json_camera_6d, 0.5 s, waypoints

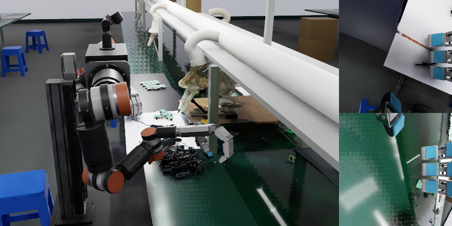R 185 173 1506, 21 97 7, -58 7 81, 52, tips -100 -59 140, -108 -124 141, -83 -143 139, -56 -159 135. L -292 -2 2368, -7 92 40, 89 24 -38, 77, tips -102 55 141, -120 148 144, -93 165 142, -60 172 138. Camera 838, 0 -94 -34
{"right": {"position": [0.185, 0.173, 1.506], "rotation": [-0.789, 0.212, -0.577, -0.577, 0.069, 0.814], "gripper": 0.052, "thumb": [-0.100, -0.059, 0.140], "index": [-0.108, -0.124, 0.141], "middle": [-0.083, -0.143, 0.139], "ring": [-0.056, -0.159, 0.135]}, "left": {"position": [-0.292, -0.002, 2.368], "rotation": [0.445, -0.325, 0.834, 0.892, 0.238, -0.383], "gripper": 0.077, "thumb": [-0.102, 0.055, 0.141], "index": [-0.120, 0.148, 0.144], "middle": [-0.093, 0.165, 0.142], "ring": [-0.060, 0.172, 0.138]}}

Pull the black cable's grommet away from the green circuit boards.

{"right": {"position": [0.185, 0.173, 1.507], "rotation": [-0.794, 0.212, -0.570, -0.572, 0.059, 0.818], "gripper": 0.054, "thumb": [-0.100, -0.059, 0.140], "index": [-0.107, -0.123, 0.141], "middle": [-0.083, -0.143, 0.138], "ring": [-0.055, -0.157, 0.135]}, "left": {"position": [-0.300, -0.003, 2.372], "rotation": [0.444, -0.323, 0.835, 0.893, 0.240, -0.382], "gripper": 0.079, "thumb": [-0.102, 0.056, 0.141], "index": [-0.119, 0.147, 0.144], "middle": [-0.094, 0.167, 0.143], "ring": [-0.059, 0.171, 0.138]}}
